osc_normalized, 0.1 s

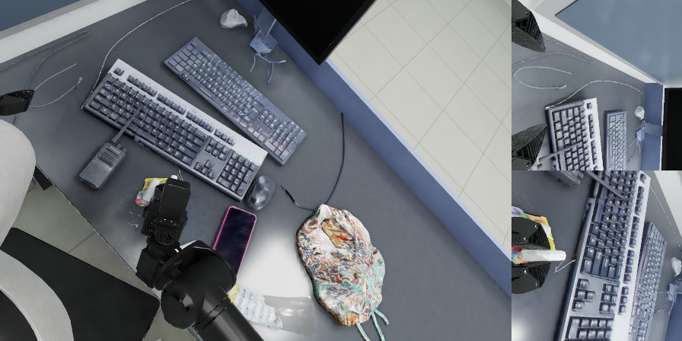R 380 -127 39, 72 20 -66, 27 -96 0, 13. L 380 229 173, 81 -12 -58, -14 -99 0, 92. Camera 113 -159 848, 46 -15 -88, 39 -85 35

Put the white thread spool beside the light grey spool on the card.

[-0.004, -0.001, -0.050, 0.000, 0.000, 0.000, 1.00, 0.000, 0.000, 0.000, 0.000, 0.000, 0.000, -1.00]
